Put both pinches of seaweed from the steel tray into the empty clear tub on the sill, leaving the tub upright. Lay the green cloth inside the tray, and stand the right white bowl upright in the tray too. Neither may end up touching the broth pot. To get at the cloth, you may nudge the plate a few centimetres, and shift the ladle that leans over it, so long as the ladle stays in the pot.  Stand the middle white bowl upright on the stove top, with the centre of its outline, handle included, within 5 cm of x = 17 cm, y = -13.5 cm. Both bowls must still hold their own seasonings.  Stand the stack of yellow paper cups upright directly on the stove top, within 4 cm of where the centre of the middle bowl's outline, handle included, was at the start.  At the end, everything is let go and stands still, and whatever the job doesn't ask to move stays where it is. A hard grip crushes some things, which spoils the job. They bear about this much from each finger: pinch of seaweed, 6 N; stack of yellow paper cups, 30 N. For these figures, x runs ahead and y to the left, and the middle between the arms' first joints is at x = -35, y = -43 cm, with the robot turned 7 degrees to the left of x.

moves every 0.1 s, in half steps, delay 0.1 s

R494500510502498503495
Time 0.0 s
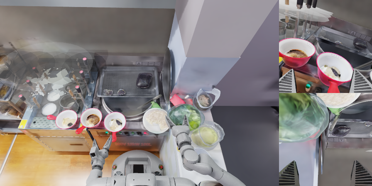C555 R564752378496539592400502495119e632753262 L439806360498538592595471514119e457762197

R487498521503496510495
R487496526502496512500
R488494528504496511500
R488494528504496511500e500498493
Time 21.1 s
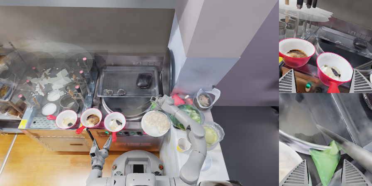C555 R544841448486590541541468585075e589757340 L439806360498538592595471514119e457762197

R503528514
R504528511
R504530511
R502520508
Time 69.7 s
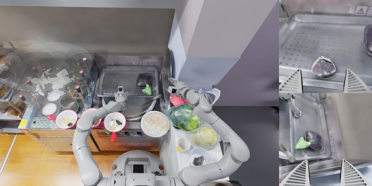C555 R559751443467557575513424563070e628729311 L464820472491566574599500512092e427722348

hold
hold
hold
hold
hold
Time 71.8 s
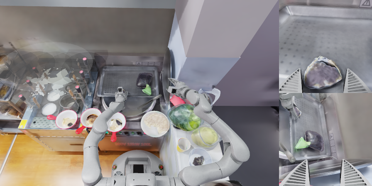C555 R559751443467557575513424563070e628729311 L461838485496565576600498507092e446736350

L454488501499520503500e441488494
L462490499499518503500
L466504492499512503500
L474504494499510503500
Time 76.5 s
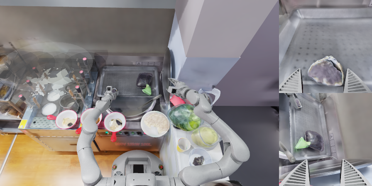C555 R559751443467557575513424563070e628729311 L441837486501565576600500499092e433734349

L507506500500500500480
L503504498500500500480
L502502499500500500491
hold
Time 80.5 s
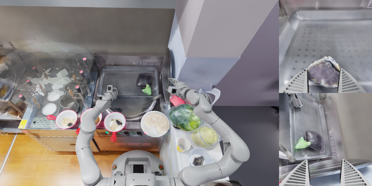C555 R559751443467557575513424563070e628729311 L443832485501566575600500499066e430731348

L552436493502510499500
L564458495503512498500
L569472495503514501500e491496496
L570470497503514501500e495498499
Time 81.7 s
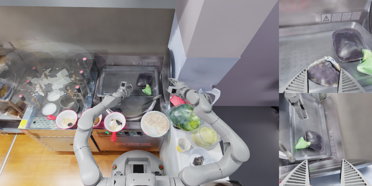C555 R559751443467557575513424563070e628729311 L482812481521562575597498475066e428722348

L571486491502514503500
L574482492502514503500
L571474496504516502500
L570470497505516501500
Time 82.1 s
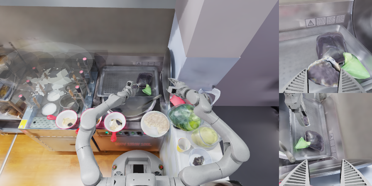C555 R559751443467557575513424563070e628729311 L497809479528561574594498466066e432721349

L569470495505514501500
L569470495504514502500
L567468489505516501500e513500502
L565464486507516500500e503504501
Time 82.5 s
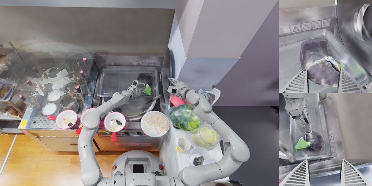C555 R559751443467557575513424563070e628729311 L511803478535559572591498457066e437720350

L562480476503516501500
L561478470504516500500
L563466469506518499500
L557460470508518498500
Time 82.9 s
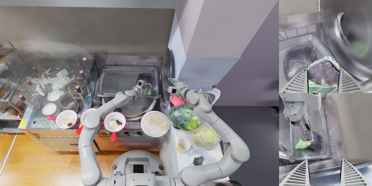C555 R559751443467557575513424563070e628729311 L524798473544557569585498448066e437719350

L551456468508518498500
L548458463508518498500
L546456464511516498500e475504496
L542458457510516497500e469506495
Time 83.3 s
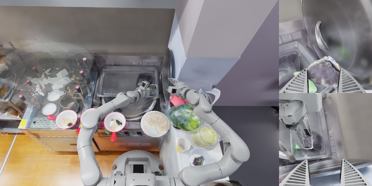C555 R559751443467557575513424563070e628729311 L535790465554553566579498438066e434718349

L535478445506518499500
L535474448506518499500
L528468445508516498500
L521468440508516498500
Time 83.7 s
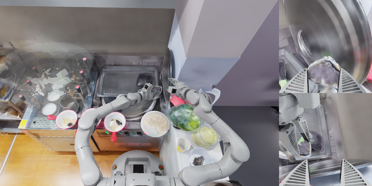C555 R559751443467557575513424563070e628729311 L544784454562549561571498429066e428718348

L515468441507516496500
L508470438507514496500e451514482
L502474435508512498500e446518478
L494498430504512500500
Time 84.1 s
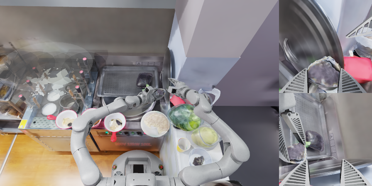C555 R559751443467557575513424563070e628729311 L547777441570544556563498422066e420719345

L491494429503512498500
L492484431505512497500
L493484432505512497500
L497486430505512497500
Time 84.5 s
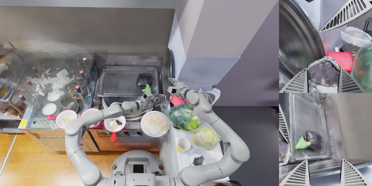C555 R559751443467557575513424563070e628729311 L547776427576541550556498417066e411720340

L499486429506512499500
L500486428504512500500e464516474
L503488429504512500500e471516477
L506506425501512502500
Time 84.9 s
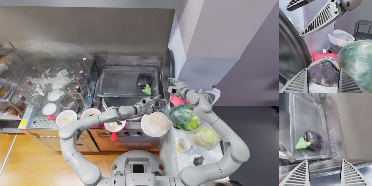C555 R559751443467557575513424563070e628729311 L548771412581538545549498413066e404721336

L509500428502512503500
L515496429502512503500
L518494430502512503500
L519494429502512503500
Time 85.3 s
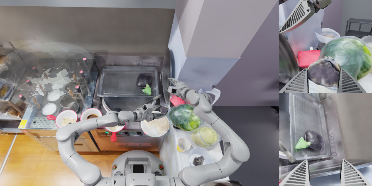C555 R559751443467557575513424563070e628729311 L550771398584539538542499409066e401722333

L525494431501510506500e504504502
L530496432500510507500e510506510
L533508426498512508500
L537508428499512510500
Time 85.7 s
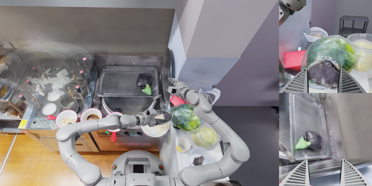C555 R559751443467557575513424563070e628729311 L555770385584542533536501407066e402721334

L542502432499512510500
L543500434501512509500
L547500436502510511500
L548504435500510512500
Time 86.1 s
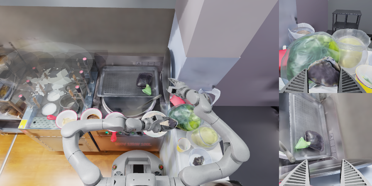C555 R559751443467557575513424563070e628729311 L563771372584548526529501404066e408719339

L549504437500512512500e558490533
L547506441498510513500e562492531
L549508440498510513500
L549506440500512512500
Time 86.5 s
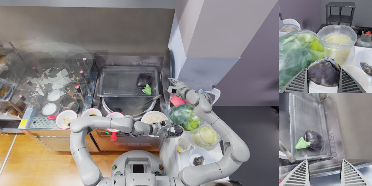C555 R559751443467557575513424563070e628729311 L573772360581555520523501403066e420717345

L547504441500510512500
L547506441500510512500
L548506443500510512500
L546506444500510512500
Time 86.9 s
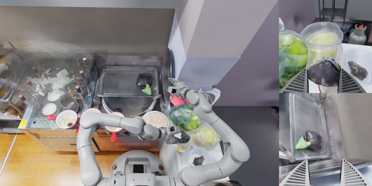C555 R559751443467557575513424563070e628729311 L582773348578561514517501401066e434712348

L547506441501510513500
L545506442501510513500e582480502
L547506441500510512500e580484495
L548510438498510513500
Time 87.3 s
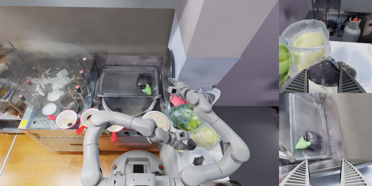C555 R559751443467557575513424563070e628729311 L592774337573568509511501401066e449706349

L547510441500510512500
L544520447502510511500
L541534451500510512500
L541540451499508510500
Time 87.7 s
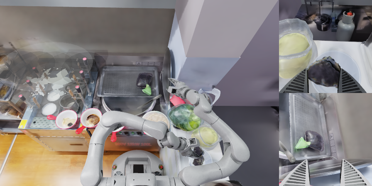C555 R559751443467557575513424563070e628729311 L601778326568573503505500400066e464703346

L533552465500506507500
L526564476500504504500
L524560489
L517538493e519532501
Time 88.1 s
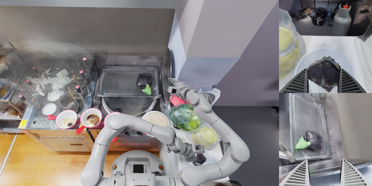C555 R559751443467557575513424563070e628729311 L607789320564577500502499400066e475705344

L512532500e513530502
L507534505
L506534503
L507526505
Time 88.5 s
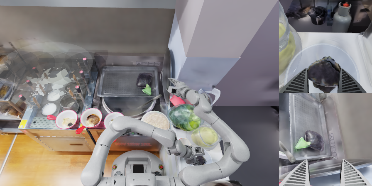C555 R559751443467557575513424563070e628729311 L609796319564577500501499400066e477711344

L507522505
L506518506
L505514504
L506512506
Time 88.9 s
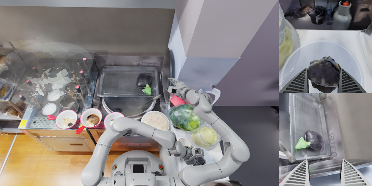C555 R559751443467557575513424563070e628729311 L609800318564577500501499400066e478713344

L506512506
L504512507
L503510505
L503508505
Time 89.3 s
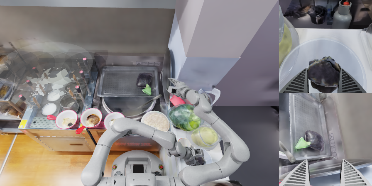C555 R559751443467557575513424563070e628729311 L610802318564577500501499400066e479714344

L503504505503502501515
L504502507503502501515
L502500508503502501509
L501500509
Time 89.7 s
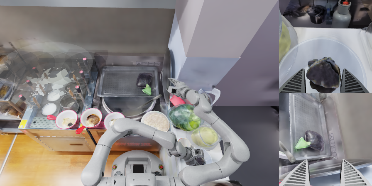C555 R559751443467557575513424563070e628729311 L610803318564577499501498400079e479715344

L501500509e497508502
L500500504
hold
L500500504
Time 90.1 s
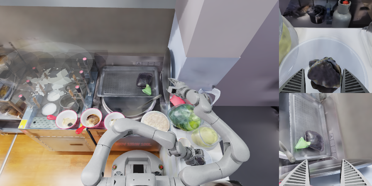C555 R559751443467557575513424563070e628729311 L610803319564577500500499400080e479715344

hold
hold
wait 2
L500496500
L500494500
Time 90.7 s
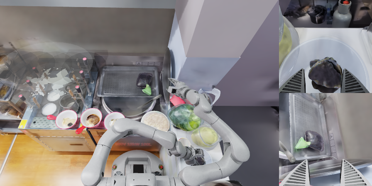C555 R559751443467557575513424563070e628729311 L610803319564577500500500400080e479715344

L488454500
L478414499
L460402507503498501500
L448408518
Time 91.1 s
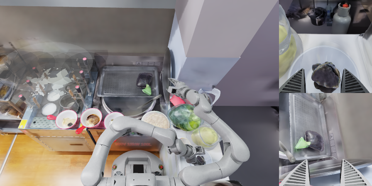C555 R559751443467557575513424563070e628729311 L608791320565576500501500400080e476710344

L442442531506496506500
L438474540508494507500
L439484538507494505500e455488510
L439492538507494505495e455494510
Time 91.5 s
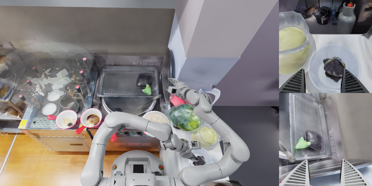C555 R559751443467557575513424563070e628729311 L597780327563578507504505400080e467702345

L437502539507494508495
L437504539506494506500
L439502542507494505500
L438504540507494508500
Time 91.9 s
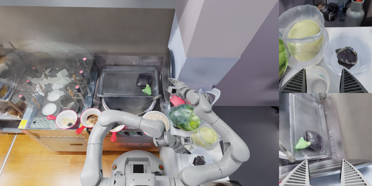C555 R559751443467557575513424563070e628729311 L586779336560579514509511401075e458700347

L437504539507494508500
L436504541507494505495e452470493
L436506541507494505495e450468489
L441498545507494505500
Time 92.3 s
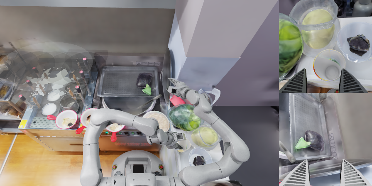C555 R559751443467557575513424563070e628729311 L574780345556580521512517402071e449697346

L441500545508494507500
L437504543508492507500
L437506543508492507500
L434510538507492508495e463474484
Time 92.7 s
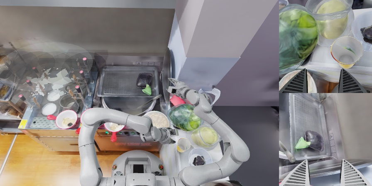C555 R559751443467557575513424563070e628729311 L562780355552580529516524404070e441694345

L433512536507492508495e466470480
L439504538507492508500
L438508536507490508500
L434514533508488509500
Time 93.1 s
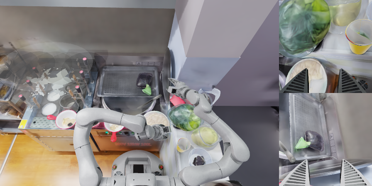C555 R559751443467557575513424563070e628729311 L550782363546581536521529407065e434690342

L433518527503488510500e480472481
L435518523503488510495e485464478
L436514525504488511495
L437518522504488511500
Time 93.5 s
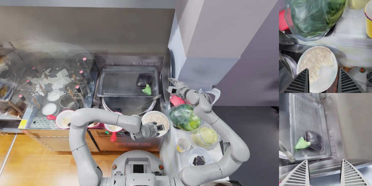C555 R559751443467557575513424563070e628729311 L536786370537583543526535410061e430686339

L435524519502486511500
L432528514500484512500e504464479
L434528513502484512500e512456477
L441520513504486511495
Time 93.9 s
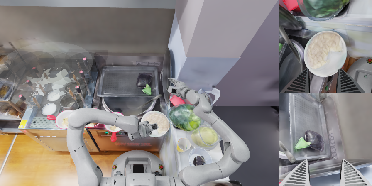C555 R559751443467557575513424563070e628729311 L523792375525584548532539414060e430683337

L438528508501484513495
L436534505499484514500e525472488
L438534505499482514500e536466486
L441530506501482513500
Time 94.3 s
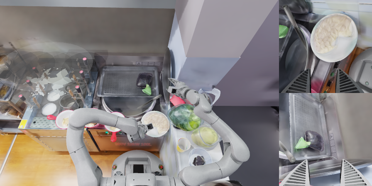C555 R559751443467557575513424563070e628729311 L509799378511585551537544418055e433678335

L439532507501482513500
L438538501499482514495e544484496
L438542496497480515495e556480493
L444536500499480514500
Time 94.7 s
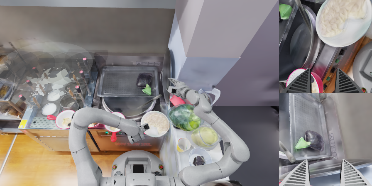C555 R559751443467557575513424563070e628729311 L497806380496586551543548423051e440676335

L441538502499480514500
L438544496497480515500e556500500
L443540493498482513500e560498496
L468520497501488509500
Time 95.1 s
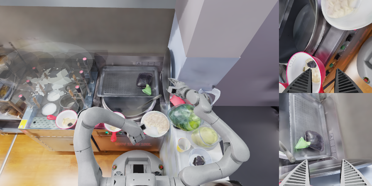C555 R559751443467557575513424563070e628729311 L484815380480585549547552429050e450676335

L473518497500490507496
L466522497498488508500e545496490
L468522493498488508500e554490485
L479510500501492506500
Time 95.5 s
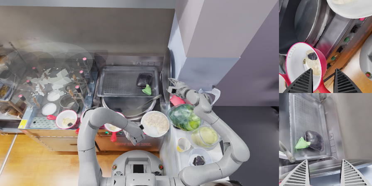C555 R559751443467557575513424563070e628729311 L478819380472584547549555432046e458676335

L480510498500494504500
L481512495499492503500e540490482
L483512494498492504500e551486473
L489500502
